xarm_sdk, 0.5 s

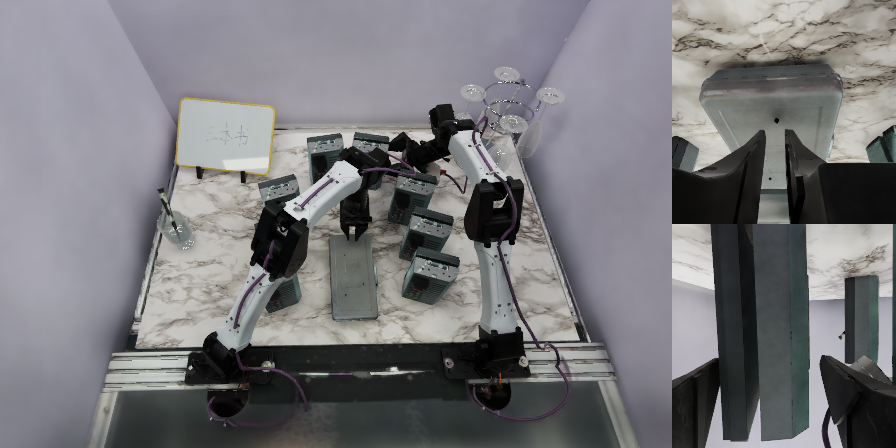R 536 -101 114, 13 70 -70, -98 19 0, 82. L 320 3 72, -1 2 -100, -2 -100 -2, 18. Camera -146 61 940, 50 -1 -87, -2 -100 1
right.set_servo_cartesian([536.5, -100.7, 114.1, 179.8, 45.4, -101.2])
right.set_gripper_position(766)
left.set_servo_cartesian([320.5, 2.8, 72.3, -179.1, 0.6, -1.4])
left.set_gripper_position(168)

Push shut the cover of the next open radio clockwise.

right.set_servo_cartesian([547.4, -83.3, 98.1, 178.8, 43.9, -103.2])
left.set_servo_cartesian([321.1, 2.3, 65.3, -179.3, 0.4, -1.3])
left.set_gripper_position(159)
